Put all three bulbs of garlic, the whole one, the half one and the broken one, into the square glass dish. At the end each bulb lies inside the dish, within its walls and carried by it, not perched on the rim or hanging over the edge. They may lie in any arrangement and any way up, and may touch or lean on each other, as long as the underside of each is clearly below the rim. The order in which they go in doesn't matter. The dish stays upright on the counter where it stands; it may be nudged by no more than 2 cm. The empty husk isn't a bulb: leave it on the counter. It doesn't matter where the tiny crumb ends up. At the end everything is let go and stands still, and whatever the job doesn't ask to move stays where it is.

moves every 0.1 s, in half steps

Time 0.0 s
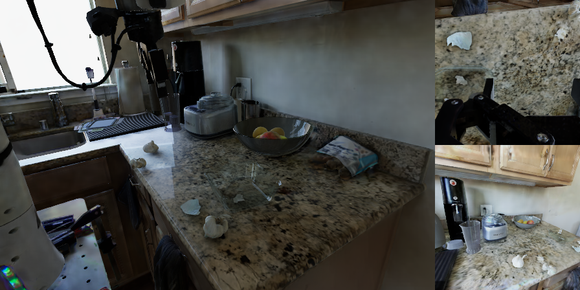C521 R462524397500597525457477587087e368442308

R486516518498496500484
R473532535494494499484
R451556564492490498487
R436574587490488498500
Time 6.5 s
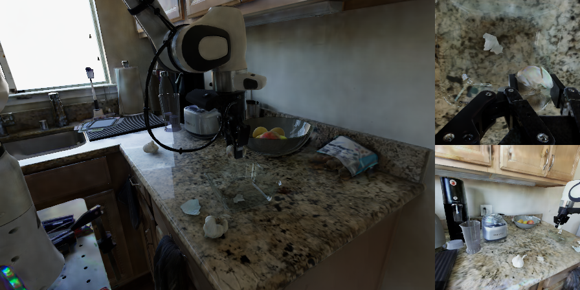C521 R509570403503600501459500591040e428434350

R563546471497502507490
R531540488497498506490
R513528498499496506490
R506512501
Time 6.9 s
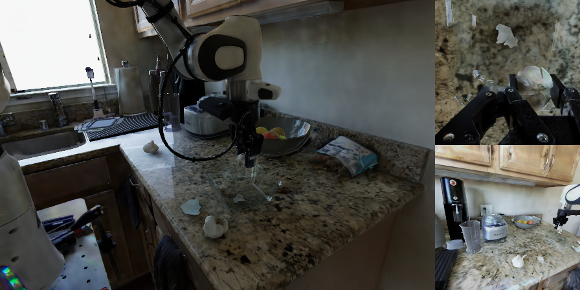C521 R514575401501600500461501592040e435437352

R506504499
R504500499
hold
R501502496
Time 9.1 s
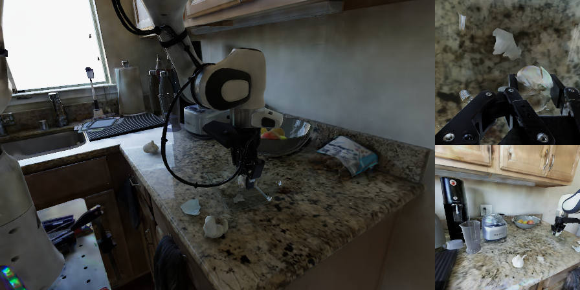C521 R514591401497600501458498591040e446444355

R513504498499500494490
R513502498499500494490
R511502498497500493514
R509502496497500493512
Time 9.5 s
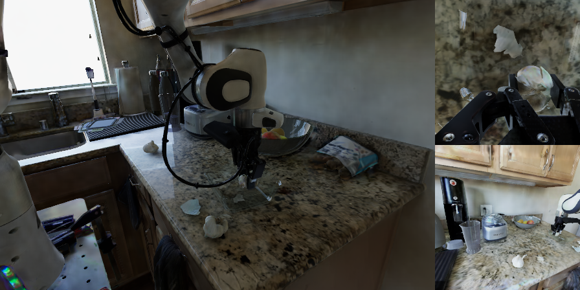C521 R515591401498600500458499591042e447444355

R507504497499500494512
R502504500499502496506
R498480502
R494458501
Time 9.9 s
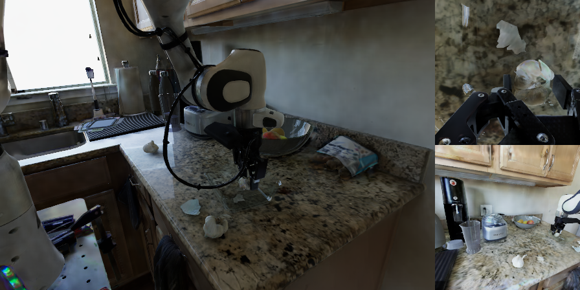C521 R516591401500600500458500591051e446444356

R494426499
R495398495
R474384464
R453382436
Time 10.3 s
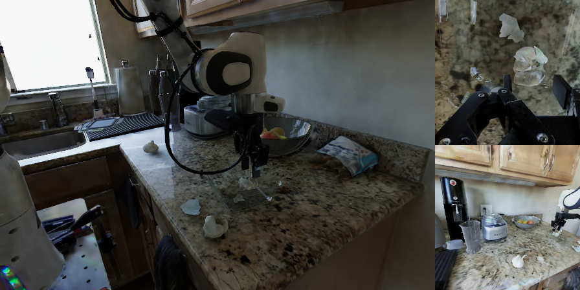C521 R517581401502600499458501591051e440440353

R422412389501504504514
R399442348501504504514
R383468325501504504511
R377480317
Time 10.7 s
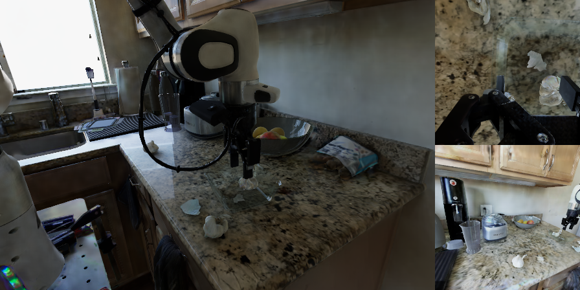C521 R508574382500600498462502592065e426433346

R385490337504502501500
R395498357
R420510397505502497500
R440522429
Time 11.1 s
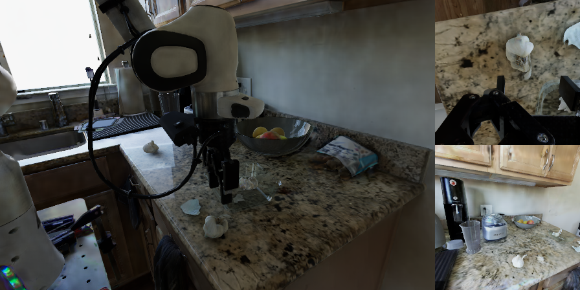C521 R495575361499600498464502593065e414430339

R463516462
R478508479
R488498489
R494494491
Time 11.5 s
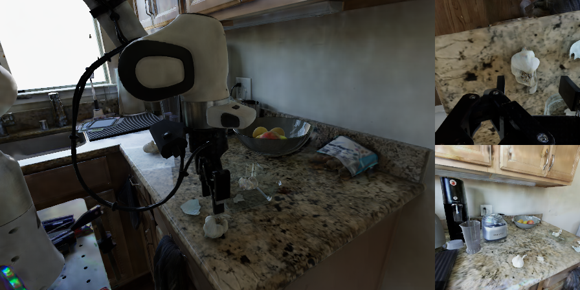C521 R492578359500600498464502593065e413429339

R494494491
R494494491
R493494493
R495494495
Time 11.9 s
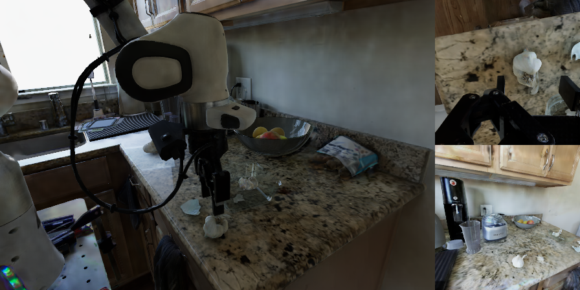C521 R492577358500600500464500593065e412429338

R496494499
R497496504
R497498504
hold
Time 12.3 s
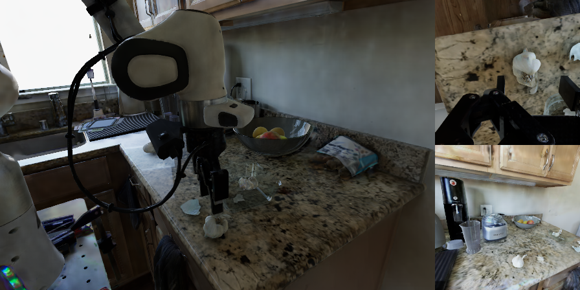C521 R491577358501600500463500593065e411429338

hold
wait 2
R504524499
R509544498
R509568498
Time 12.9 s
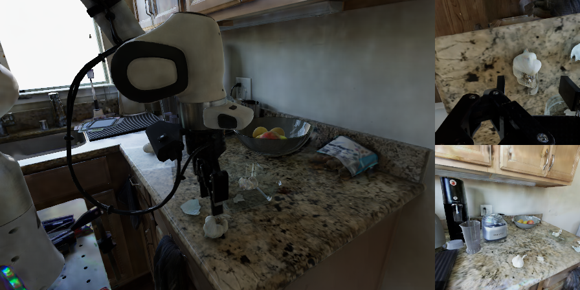C521 R492578358501600500463500593065e413430339

R508588500
R508590500
R508586502
R508568502
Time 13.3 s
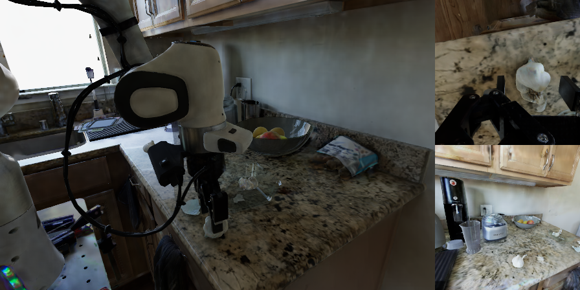C521 R491589357501600500464500593065e424432341

R511554504
R515534507
R515522507
R515514507
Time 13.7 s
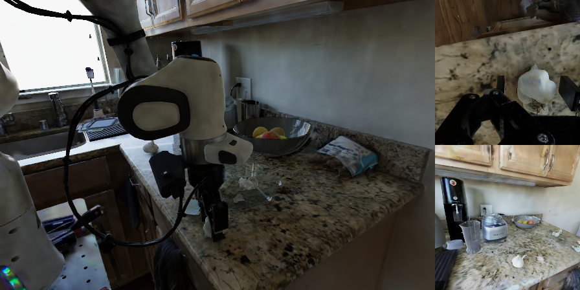C521 R491593357500600500464500593065e429433343

R513510507
R513510507500498502460
R511512506500498502460
R509512504500498502460
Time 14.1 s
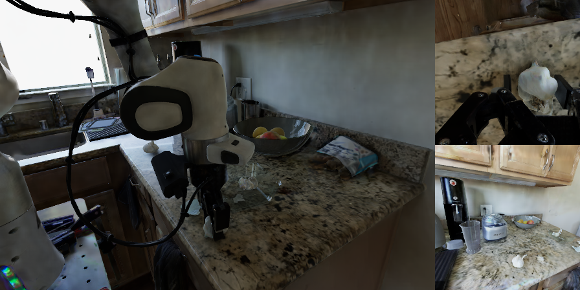C521 R492593357500600500463500593047e430434343

R506510503500498502460
R504506503500500500460
R502502502500500500466
R499470496500500500468
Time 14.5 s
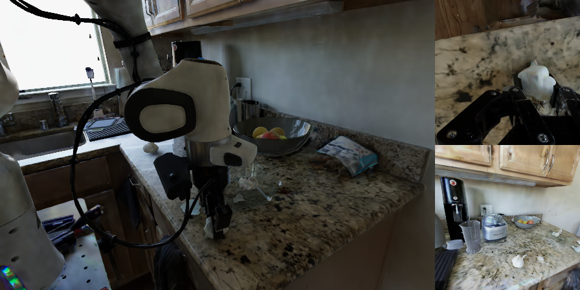C521 R493594357500600500463500593032e431434343

R496440489500500500468
R496388491500494500468
R495342493500488500490
R506346544500474498490
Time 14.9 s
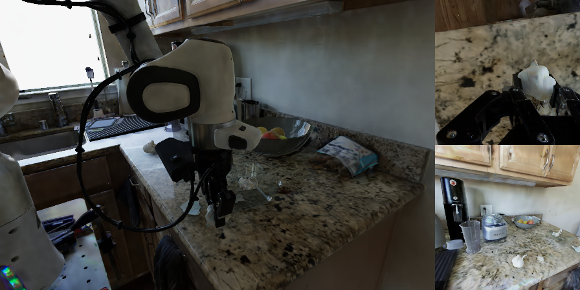C521 R494583358499600500459499591032e423431341

R514370594501462496490
R518420640498454498490
R521462665498450500490
R524496658498454502490
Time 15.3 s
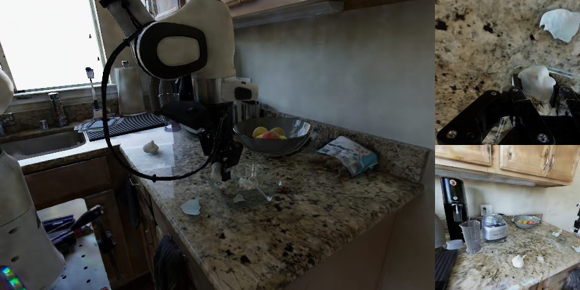C521 R498570379502600502440500580032e414430341

R530514638497458504490
R529534593495468505490
R525546558495476505490
R520536522493486503490
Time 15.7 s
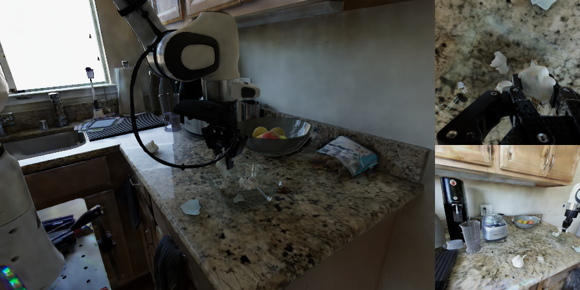C521 R500574396500600502428498570032e423432348

R516522503496492501490
R513504494496496497490
R510494492
R508490491
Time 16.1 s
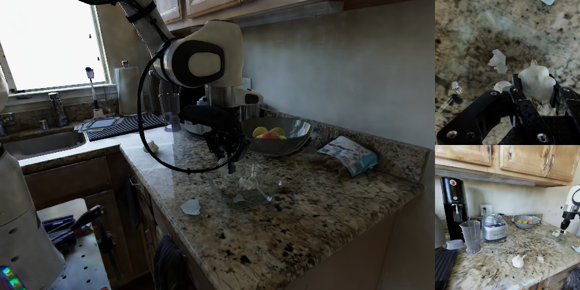C521 R501577397498600501427498568032e428434349

R506490489
R504490489
R502492490
R502492490
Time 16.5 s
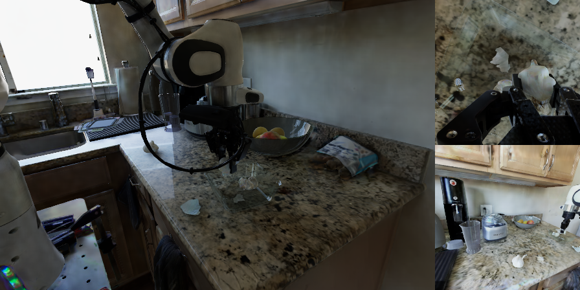C521 R502576396500600500425499567032e427434349

R500492492
R497496493
R495498495
R493500497
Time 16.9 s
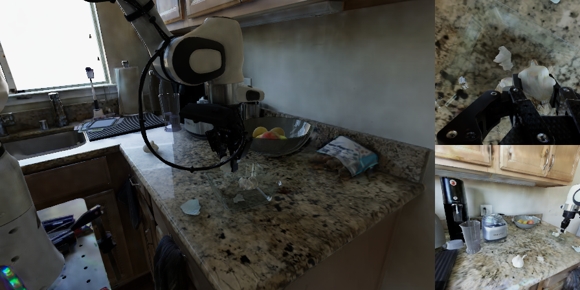C521 R503576396501600500426500567032e427433349

R493502497
R494502497
hold
hold
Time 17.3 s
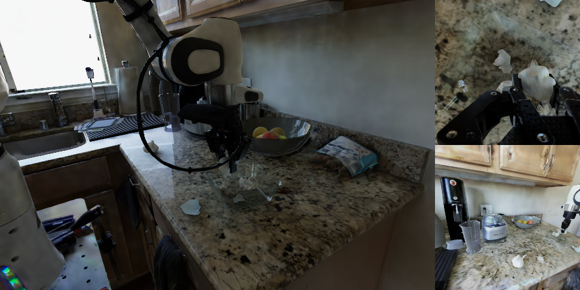C521 R502576395500600500426500568032e427433349

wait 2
R500520500
R500540498
R502562500
R504580503
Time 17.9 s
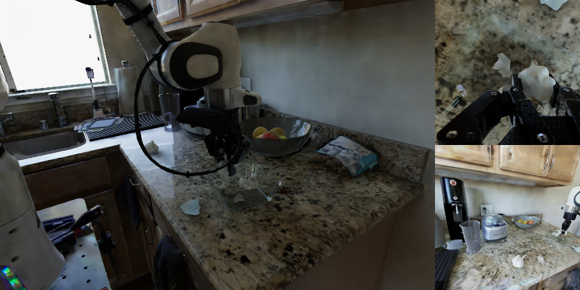C521 R501579395501600500426500568032e428434349

R507584503
R509580504
R511566506
R511552506
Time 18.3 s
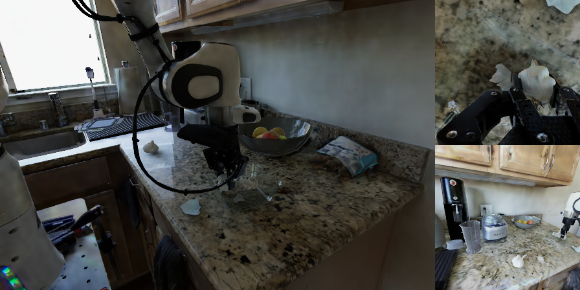C521 R500588394500600500426500568032e435437352

R513534509
R515522509
R514514511
R514512511
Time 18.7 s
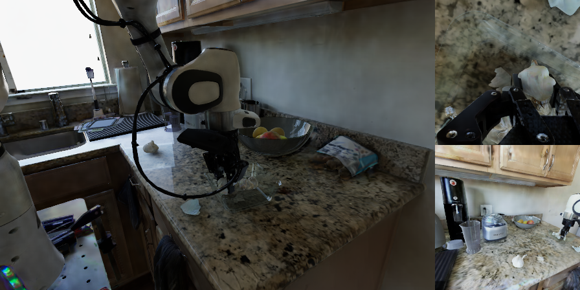C521 R500590394500600500426500568031e437438353

R514512511500500500514
R513514509500500500512
R509512508500500500512
R505510505500500500506
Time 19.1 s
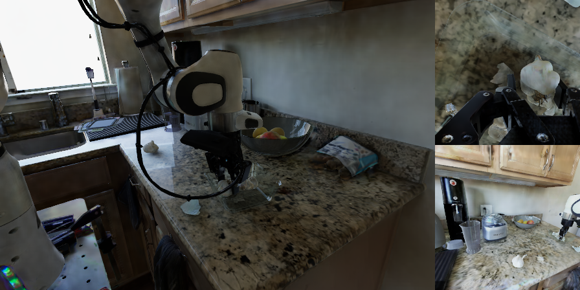C521 R502592395500600500426500568044e438439354

R499482504
R498456502
R498424500
R493398495
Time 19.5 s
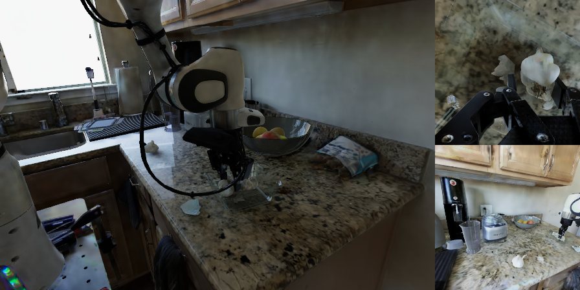C521 R504589396501600500426501568043e437438353

R466384518500496502500
R441380542500490502500
R401408581501484504540
R373438608501480504540
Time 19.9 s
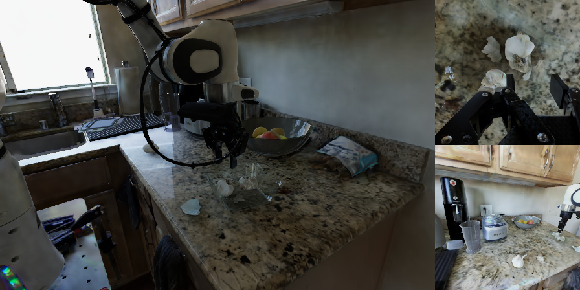C521 R499575404502600500423502563050e427434351

R356466621501478504540
R350484622499476504533
R353492616499476504524
R362492614497476504515
